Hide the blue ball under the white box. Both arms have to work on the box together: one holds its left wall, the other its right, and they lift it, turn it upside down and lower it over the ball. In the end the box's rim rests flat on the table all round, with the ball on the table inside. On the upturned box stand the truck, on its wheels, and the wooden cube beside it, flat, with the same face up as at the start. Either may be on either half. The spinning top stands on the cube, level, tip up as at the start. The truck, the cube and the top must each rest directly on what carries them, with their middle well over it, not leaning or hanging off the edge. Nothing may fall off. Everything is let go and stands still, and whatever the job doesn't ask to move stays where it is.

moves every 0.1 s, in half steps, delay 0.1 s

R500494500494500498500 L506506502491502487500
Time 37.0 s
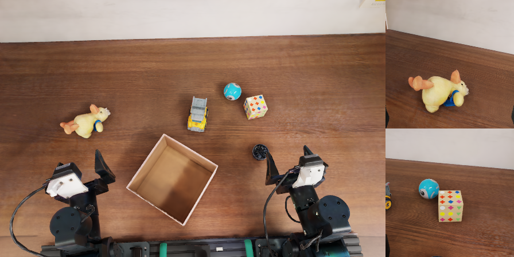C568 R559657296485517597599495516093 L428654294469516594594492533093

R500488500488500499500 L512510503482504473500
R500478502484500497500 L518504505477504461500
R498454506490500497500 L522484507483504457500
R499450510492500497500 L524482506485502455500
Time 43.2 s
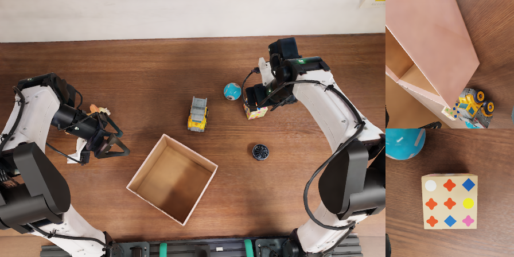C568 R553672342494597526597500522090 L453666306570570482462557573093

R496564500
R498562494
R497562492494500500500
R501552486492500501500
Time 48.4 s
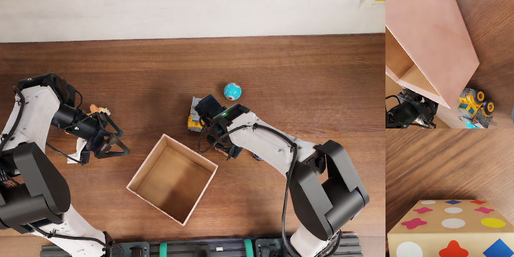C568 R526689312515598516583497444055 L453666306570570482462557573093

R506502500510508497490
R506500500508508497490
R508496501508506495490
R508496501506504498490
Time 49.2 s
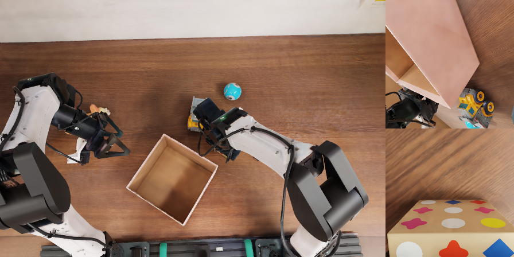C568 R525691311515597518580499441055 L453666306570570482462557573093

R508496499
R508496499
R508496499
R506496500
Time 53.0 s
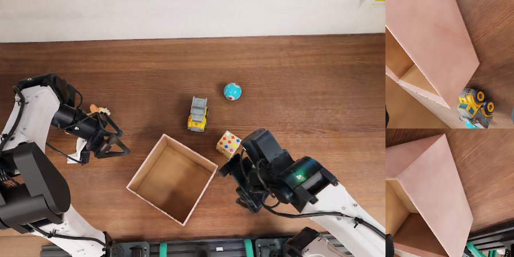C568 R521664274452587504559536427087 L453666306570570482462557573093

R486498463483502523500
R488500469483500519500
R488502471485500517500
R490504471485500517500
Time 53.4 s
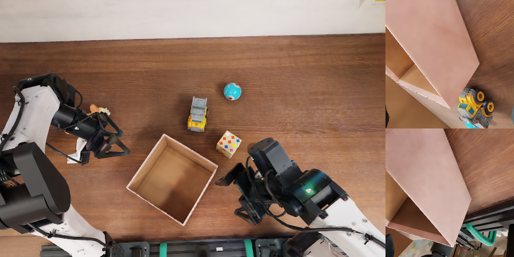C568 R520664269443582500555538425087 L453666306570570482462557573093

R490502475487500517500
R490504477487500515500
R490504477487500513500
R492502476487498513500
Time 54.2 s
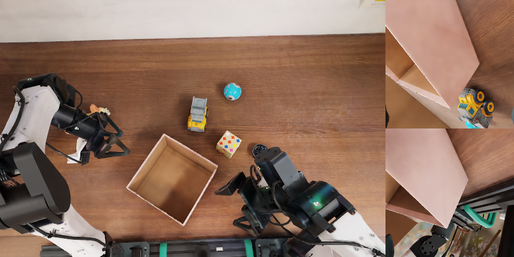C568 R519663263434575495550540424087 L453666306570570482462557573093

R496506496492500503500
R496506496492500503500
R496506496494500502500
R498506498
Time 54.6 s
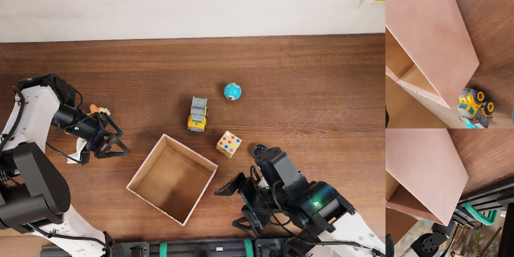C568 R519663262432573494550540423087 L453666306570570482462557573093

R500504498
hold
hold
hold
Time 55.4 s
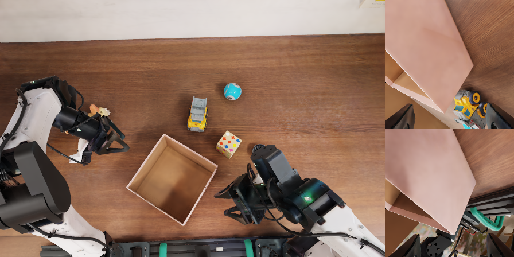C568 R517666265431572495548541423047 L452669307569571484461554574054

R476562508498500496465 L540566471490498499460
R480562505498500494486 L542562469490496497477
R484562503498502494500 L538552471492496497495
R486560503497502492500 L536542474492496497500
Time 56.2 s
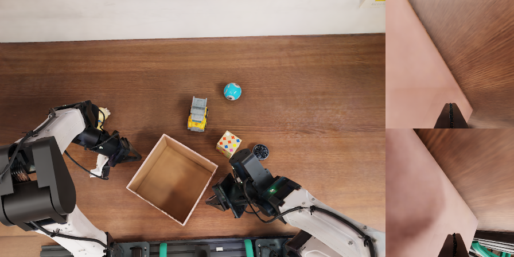C568 R509685268430572493548539421000 L460688301567572483461554574000

R490522505 L531512482494496494500
R489514509 L533506482494496494500
R489506509 L529500484494496494500
R487496515506500500500 L525494486495496492500
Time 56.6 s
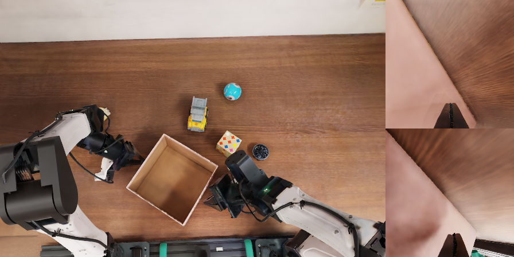C568 R508689268432573492548536421000 L462691299568571482461556573000

R483488519510500501500 L525490488497496492500
R483486519510500501500 L525488490497498492500
R481484521510500501500 L526486492497498492500
R479480523510500503500 L526486492497498490500
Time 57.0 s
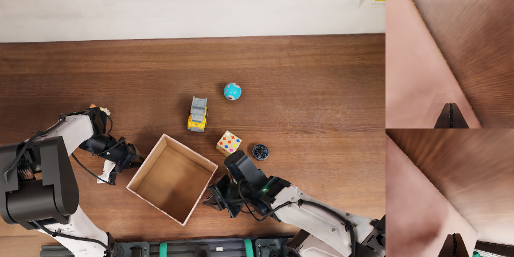C568 R507689268431572492548537421000 L464691298569570481461558572000

R479480523510500503500 L522486493497498492500
R481482521510500501500 L520488493497498492500
R485484519510498501500 L518488493498498494500
R485486519510498501500 L516488493498498494500
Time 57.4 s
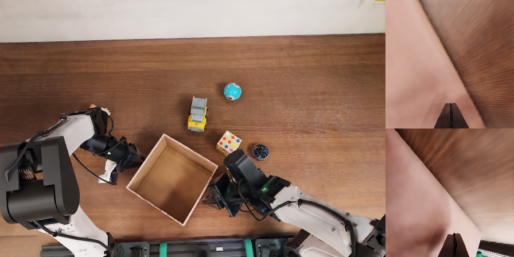C568 R507688269431572493548538421000 L465691298570569481462558572000

R485486519510500501500 L516490493498498494500
R485486519510500501500 L516490493498498494500
R489488515508500499500 L514490493
R493492510 L510490495
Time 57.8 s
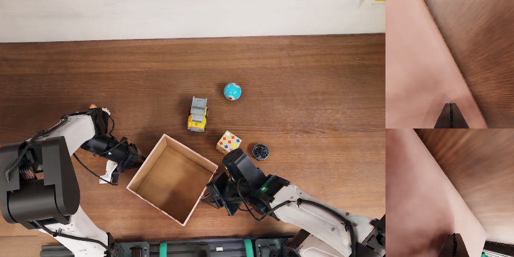C568 R506688270431572494548539421000 L465691297570568481463559572000

R493490510 L510492495
R493490510 L510494495
R493492510 L508496495
R493492510 L508496495
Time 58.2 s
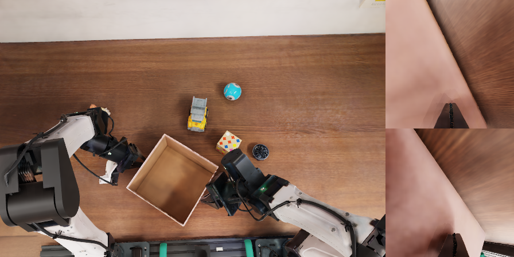C568 R506688270431573493549539422000 L465690297570569481462559571000

R495492510 L508496495
R495492510 L508498495
R495492510 L508498495
R495492510 L508498495
R495492510 L508498495
R495492510 L508498495
R495492510 L508498495
R495492510 L508498495
R487462517506500506500 L515470491498500494500
R481432523506500506500 L525444484495500492500
R479408523515500511500 L523424488499502490500
R474390530523498519500 L520420497501504488500
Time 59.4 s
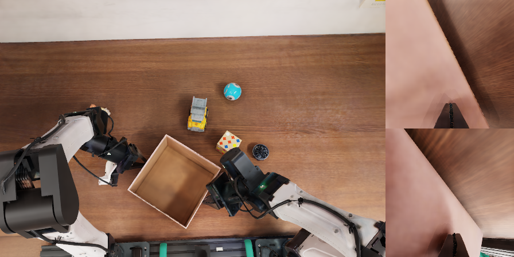C568 R507687269435575490550533420000 L466687296571568481462559571000

R474392532540492523500 L518430503509510479500
R474400534552488527500 L516440503516516473500
R481408539560484528500 L518448507522520469500
R489416543564484526500 L521450509526522464500
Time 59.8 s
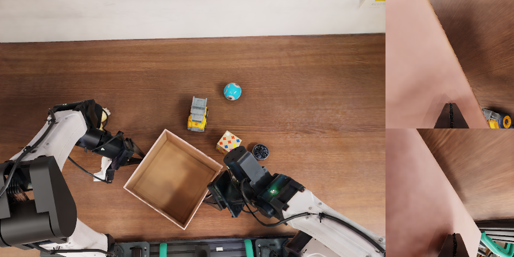C568 R506675269432573496552545427000 L467675297574565482467558574000

R499424548566484522500 L525452514530524464500
R505430554567484520500 L527456514530524462500
R509430553567482518500 L531460518530522464500
R511430551567478518500 L533460518530522464500
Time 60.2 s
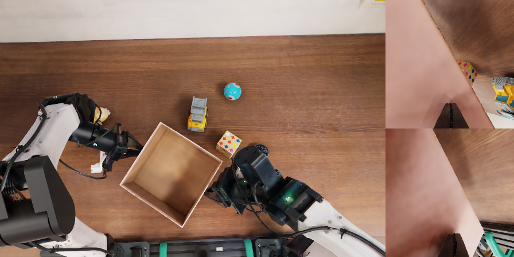C568 R508668273427568508553564444000 L468666300581557485481549585000

R511428549569476518500 L535458522532520466500
R511424547569472518500 L536458526534520468500
R507420544569468518500 L536462530538520469500
R504418538569464516500 L538464534540520473500
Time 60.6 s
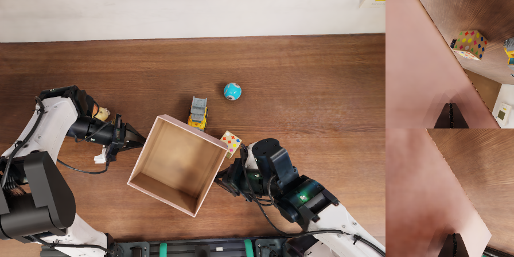C568 R513663282426563523554577466000 L471658304588546488493536593000

R504416538569462516500 L539468538545518477500
R504414538569460516500 L537470540547516479500
R502416534567458516500 L537476542549516483500
R500422532567456514500 L539482546549514485500
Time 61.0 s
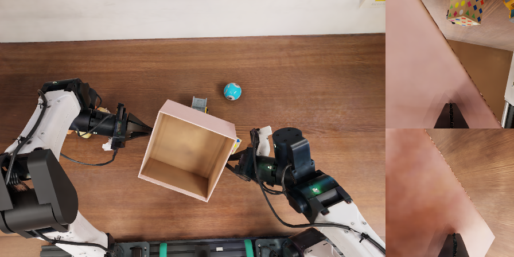C568 R519658292425555536556582492000 L475651310593536493501515599000

R500434528563454512500 L541486545549514487500
R500442524561454510500 L543486545549514487500
R499446522561452510500 L547488545549514489500
R497450518561452508500 L549486547552512491500
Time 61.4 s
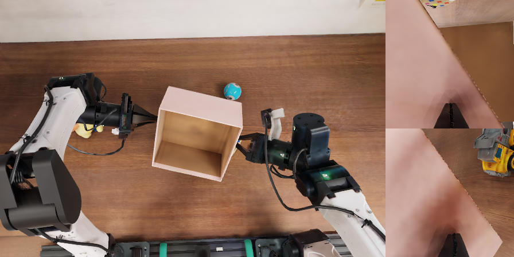C568 R526652304424546546559578520000 L480647317595530499505489599000

R497454516559450506500 L551484547550512491500
R497460512557450506500 L551482541546510491500
R497466512554452504500 L552480535544510491500
R497470510554454504500 L554478529540510493500
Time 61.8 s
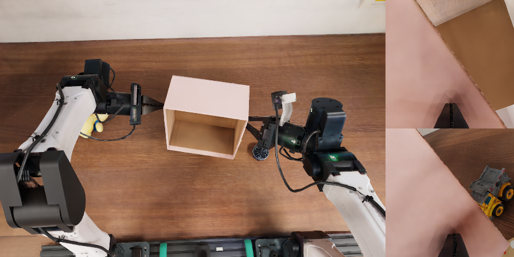C568 R533648316422536551560565546000 L485646325596526504508458590000

R497474510552454503500 L556474524540510495500
R497478510552454503500 L558472524542510497500
R495482508550456501500 L558474526544510499500
R492484507550456501500 L556478526544510501500
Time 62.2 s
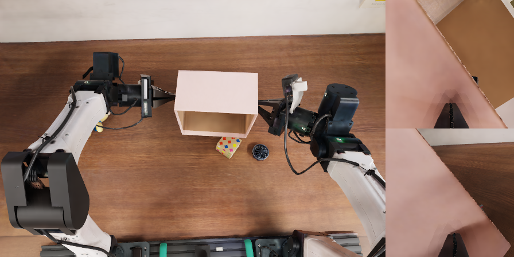C568 R540645327421527554560546565000 L492645332597523507510435576000

R490484505550458499500 L556482530546508505500
R490486503548458499500 L554490535549506507500
R488488499548458499500 L553496543551504511500
R488490499546458497500 L551502549551502513500
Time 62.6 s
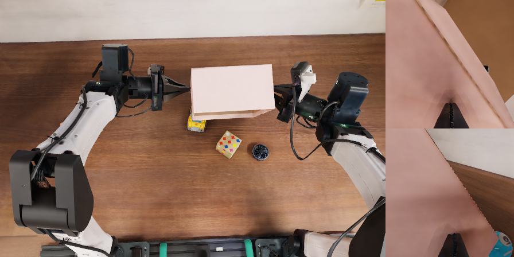C568 R547643337421519557561521577000 L499641335598521507513419557000

R486496495544458495500 L550506559557502514500
R484498493544460493500 L546500567563500516500
R483502491544460493500 L545496569569502518500
R481506491542462491500 L543492569571502519500
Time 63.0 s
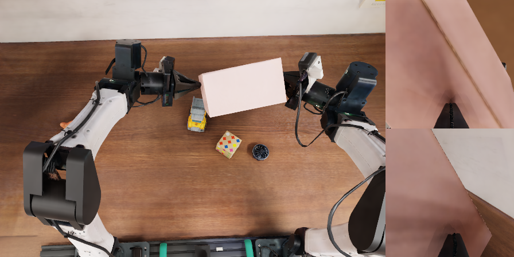C568 R553641346420512559559494581000 L505643338597523507518410540000

R481514489540462491500 L542492567573504519500
R481518489537464490500 L542494565576506521500
R481524489535464488500 L540496564576508521500
R481528489535468486500 L538496562576510521500
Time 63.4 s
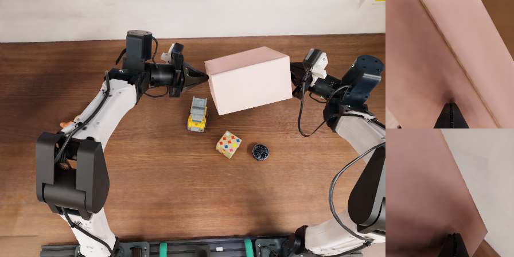C568 R557639353419506559554467577000 L510644344595528509526405516000

R472526478523468490500 L529492550563508516500
R472530474518470493500 L525492548559508516500
R472528476518472493500 L523492547555508514500
R476532477518474493500 L523492547555508514500
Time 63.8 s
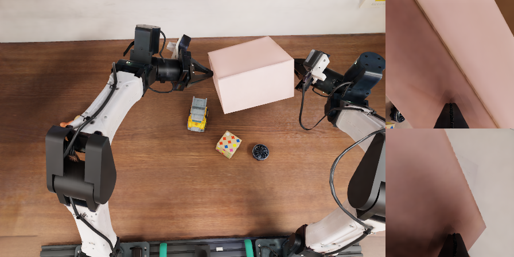C568 R560640356419503559550451572000 L513645347594533510533406498000

R474532474510474495500 L521492541547506511500
R472534472506474496500 L517492539545506511500
R472532474506476494500 L517492539543506511500
R474530476510476493500 L517492541543508513500
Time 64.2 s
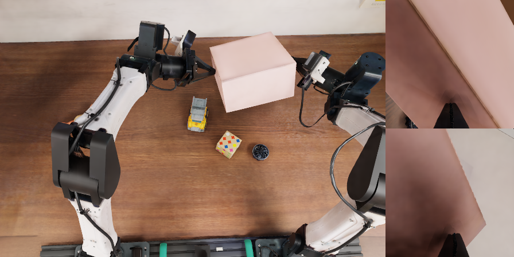C568 R562641359419501558546439565000 L515646349593536511537409482000

R476532475510478493500 L517494541543508513500
R478534477508478493500 L517494541543508511500
R474532474502478496500 L512492537539504508500
R472528470500478500500 L510492533532502506500
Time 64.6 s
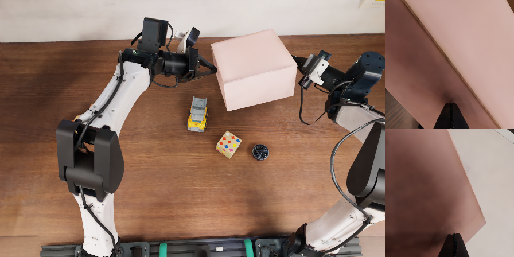C568 R563641360419501559542432559000 L516647351591539510540413472000

R470530468494478502500 L508490532526500504500
R470532468490478505500 L508490532524500504500
R470534468486478505500 L508490532522500505500
R470534468486478505500 L508490532522500503500
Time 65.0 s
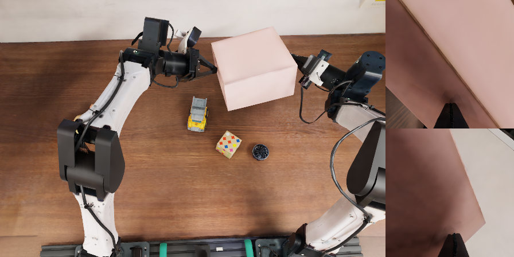C568 R563640360419500558541428557000 L516647351591540510541414469000

R470530468488478505500 L508490524516500503500
R468524468492480503500 L507490512512500501500
R468520470492480503500 L508490505508502499500
R470518472494482502500 L508490499506504498500
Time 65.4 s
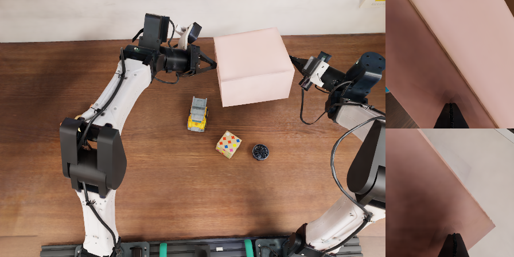C568 R564643360418501557541431559000 L516648355590542515544418464000

R470514474496482502500 L510488497504504496500
R470514474496484502500 L510488495504504496500
R470514476496484502500 L512488495502506496500
R472514476496484502500 L512488493500506496500
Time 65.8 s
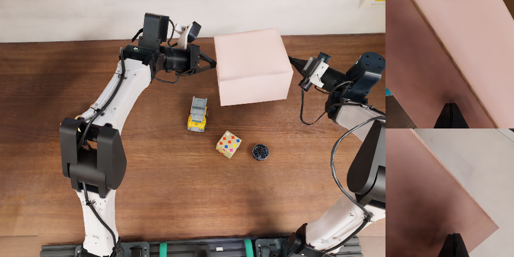C568 R564643359417501556540431560000 L515648356589542516545419463000

R472514476496484502500 L512488493502506494500
R472514476496484502500 L511490491502506494500
R472514476496484502500 L511492491500506494500
R472514478496486502500 L511494489498506496500
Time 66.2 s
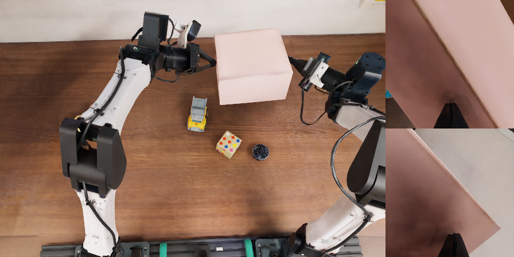C568 R563643359417501556540431560000 L515647356589542517545419462000

R472514478494486502500 L511494489498506496500
R472514478494486502500 L511494489498506496500
R472514478496486502500 L513494489498506496500
R472514478496486502500 L513492489500506496500
R473522482502486496500 L520496493504514504500
R471530488509488489500 L526500498511524511500
R476544496515488483500 L528512506521530515500
R478552501523490478500 L533522510531536514500
